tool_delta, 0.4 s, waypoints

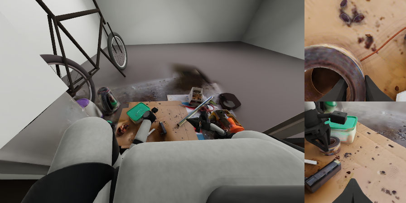R 238 530 334, -80 21 55, 57 0 82, 0. L -32 663 402, 21 95 24, 75 0 -67, 19. Base. Camera 696, -2 71 70, 100 3 0

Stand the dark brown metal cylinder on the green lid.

R500500500501500500500 L503518465500500500481 B500500500
